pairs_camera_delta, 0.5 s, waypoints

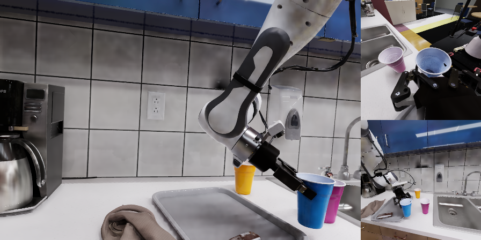R 330 180 627, 77 58 -26, -34 3 -94, 81. Camera 316, 6 -100 -5

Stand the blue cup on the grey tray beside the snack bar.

position x=+1 y=-2 z=-3 rotation rx=+0.2 ry=+0.3 rz=+0.8 grip=-1
